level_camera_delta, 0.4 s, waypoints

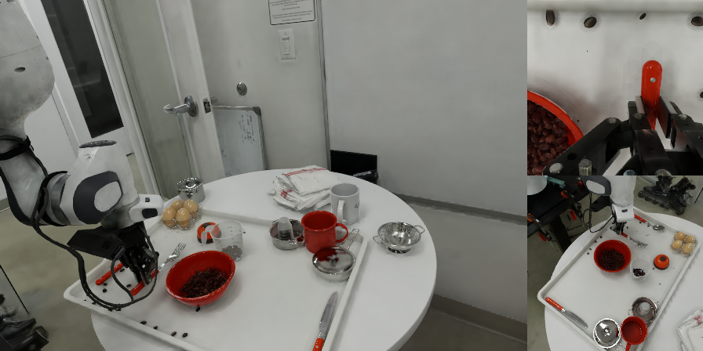R -362 525 628, -2 100 -2, -89 -1 45, 14. Camera 576, -6 43 90, 99 14 0

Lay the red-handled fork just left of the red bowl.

R504525507502500498486
